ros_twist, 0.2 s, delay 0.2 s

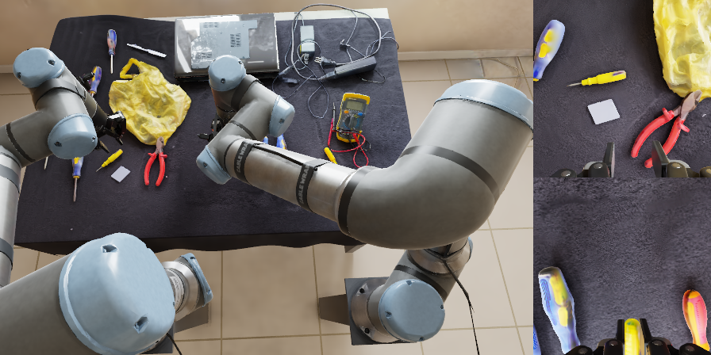R 467 51 68, 0 1 -100, 24 97 1, 16. L 427 369 153, 0 0 -100, 53 -85 0, 36. Camera 23 -15 953, 35 -1 -94, -4 -100 0

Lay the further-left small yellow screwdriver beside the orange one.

right_twist: {linear: {x: -0.005, y: 0.016, z: -0.002}, angular: {x: 0.00, y: 0.00, z: 0.15}}
right_gripper: {position: 0.000}
left_twist: {linear: {x: 0.000, y: 0.000, z: 0.000}, angular: {x: 0.00, y: 0.00, z: 0.00}}
left_gripper: {position: 0.036}
